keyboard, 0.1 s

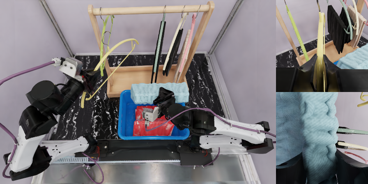R 101 624 350, -54 29 79, -5 -95 31, 45. L -160 448 349, 48 -4 87, 88 3 -48, 11. Camera 957, -1 87 50, 100 1 0

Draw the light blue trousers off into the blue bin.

R> d1 f4 w5 x45 L> d6 w7 q1 x11
